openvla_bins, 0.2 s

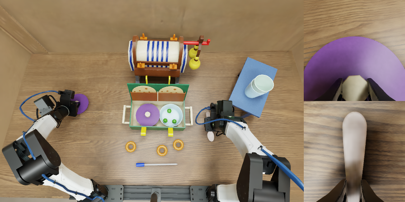R 298 121 851, 3 16 99, 100 -2 -2, 14. L -414 13 906, 15 -33 93, 98 15 -10, 26. Camera 869, -3 -33 -94

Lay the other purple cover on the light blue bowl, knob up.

128 128 128 128 128 128 0 133 126 111 129 128 128 0
